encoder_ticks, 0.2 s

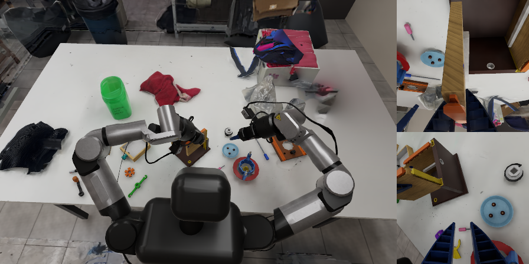R joints -103 -90 80 -95 43 -67 90, 415 -167 179, 19 60 -78, 47 -75 -46, 22. L joints 57 158 95 -106 -76 -58 58, 423 -9 183, 38 -37 -85, 68 73 -1, 12. Camera -130 -32 1051, 55 3 -83, 5 -100 0
877,1026,2954,972,2537,1281,3073,22,2695,3843,3128,845,1187,1387,2712,12

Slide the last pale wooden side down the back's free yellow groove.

877,1026,2954,972,2537,1281,3073,23,2699,3845,3124,842,1182,1391,2708,0
